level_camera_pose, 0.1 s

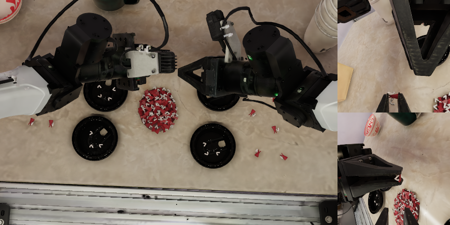R 46 757 267, -82 51 26, 57 75 33, 20. L 1 773 303, 84 47 29, 7 44 -90, 13. Camera 860, 1 97 24, 100 -1 0
R512689317418551526557575533020 L500693326584547529507544410013

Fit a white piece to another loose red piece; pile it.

R518696305435574517575566496020 L498696321571566525526508404010
